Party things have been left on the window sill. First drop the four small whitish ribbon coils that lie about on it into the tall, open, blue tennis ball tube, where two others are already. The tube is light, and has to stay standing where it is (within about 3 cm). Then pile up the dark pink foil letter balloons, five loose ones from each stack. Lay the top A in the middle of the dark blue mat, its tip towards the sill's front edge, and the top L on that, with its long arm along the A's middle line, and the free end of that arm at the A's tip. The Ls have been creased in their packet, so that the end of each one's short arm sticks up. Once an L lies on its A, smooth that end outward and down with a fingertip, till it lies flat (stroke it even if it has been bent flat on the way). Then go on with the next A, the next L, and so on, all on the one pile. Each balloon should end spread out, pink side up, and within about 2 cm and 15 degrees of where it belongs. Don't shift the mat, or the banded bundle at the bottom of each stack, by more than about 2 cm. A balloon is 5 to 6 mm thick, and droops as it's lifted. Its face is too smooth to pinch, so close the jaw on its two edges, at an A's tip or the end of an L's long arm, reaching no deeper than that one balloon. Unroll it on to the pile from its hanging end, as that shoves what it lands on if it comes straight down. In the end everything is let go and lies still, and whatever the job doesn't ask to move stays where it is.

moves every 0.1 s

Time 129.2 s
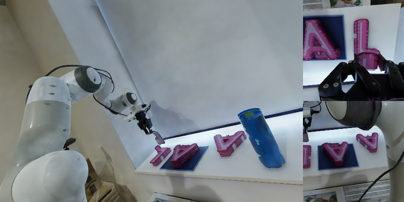C501 R471556499500600500432501574049e441457387

hold
hold
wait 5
R506500494
R512500489
R523500477500499500490
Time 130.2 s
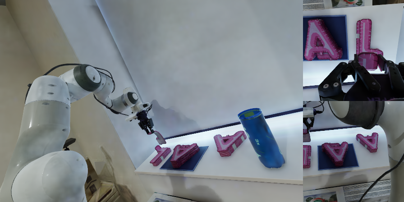C501 R475557496500600500432500573049e442455385

R530501470
R539501461500498500490
R543501458501497500490
R543501456
R542501456500498500490
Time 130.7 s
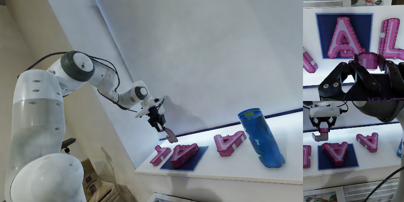C501 R496557475500600500430500571049e445449374

R534503464
R528504470500498500490
R511510480
R500514485
R487519485
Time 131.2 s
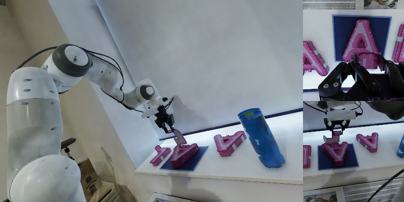C501 R504562462500600499428500569049e446446369

R482521481
R480524479
R480525481
R484529484
R486531485
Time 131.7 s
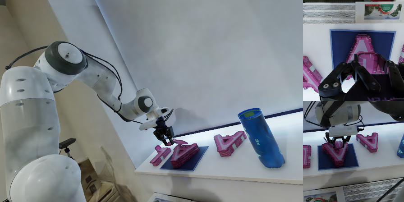C501 R494575452499600500428500569049e444444367

R490533489
R492535493
R496532496
R498528498
R500519499
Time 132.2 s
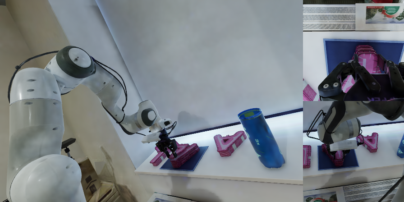C501 R491591448499600500428500569049e447448372

R501515500
R501507500500500500518
R501502501500500500518
R501499501500500500518
R501499501500500500511
